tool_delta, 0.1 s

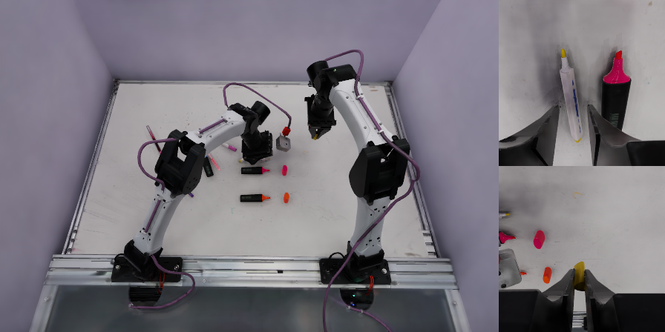R 204 783 539, 1 98 20, 100 -1 -1, 12. L 16 930 537, 34 94 -2, -2 -2 -100, 30. Camera 954, 0 88 48, 100 0 0

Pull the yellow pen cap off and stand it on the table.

R501499500501500500488 L502498500501501500501
